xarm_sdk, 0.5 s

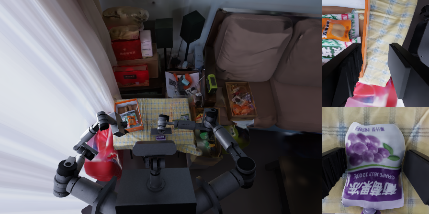R 391 -35 15, 25 1 -97, 1 -100 0, 72. L 385 211 137, 8 -29 -95, -96 -28 0, 32. Camera -88 -15 1307, 48 -2 -88, -4 -100 0
right.set_servo_cartesian([391.3, -35.2, 15.0, -179.9, -14.6, 0.8])
right.set_gripper_position(850)
left.set_servo_cartesian([384.8, 211.3, 137.0, 180.0, -17.4, -73.9])
left.set_gripper_position(374)

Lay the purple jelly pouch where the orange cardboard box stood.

right.set_servo_cartesian([391.3, -35.2, 15.0, -179.7, -14.9, 1.0])
right.set_gripper_position(727)
left.set_gripper_position(377)
